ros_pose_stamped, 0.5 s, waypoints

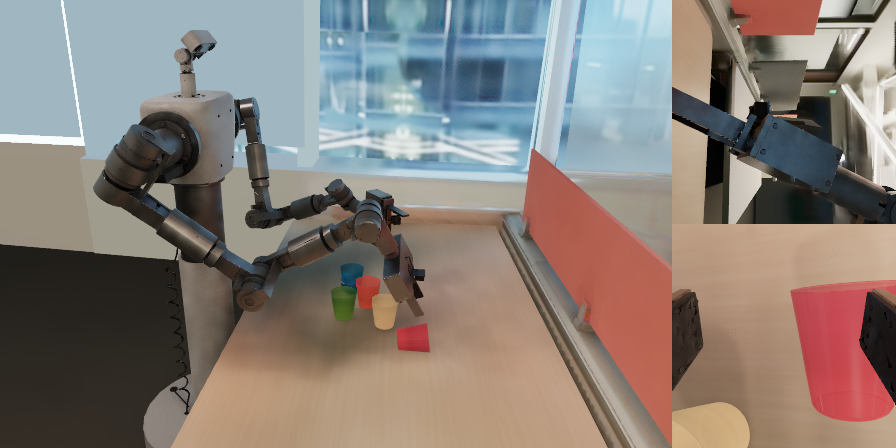R 661 -236 130, 42 22 -88, -3 -97 -26, 60. L 620 -33 255, 57 -82 0, 0 0 100, 94. Camera 568 -1498 808, -9 93 -34, 100 10 0
right_pose: {position: {x: 0.6614, y: -0.2360, z: 0.1297}, orientation: {x: -0.968, y: 0.041, z: -0.214, w: 0.123}}
right_gripper: {position: 0.0604}
left_pose: {position: {x: 0.6199, y: -0.0327, z: 0.2551}, orientation: {x: 0.674, y: 0.211, z: 0.211, w: 0.676}}
left_gripper: {position: 0.0940}

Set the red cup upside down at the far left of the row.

right_pose: {position: {x: 0.6862, y: -0.2605, z: 0.1158}, orientation: {x: -0.992, y: 0.005, z: -0.124, w: 0.003}}
right_gripper: {position: 0.0603}
left_pose: {position: {x: 0.6197, y: -0.0328, z: 0.2552}, orientation: {x: 0.674, y: 0.210, z: 0.211, w: 0.676}}
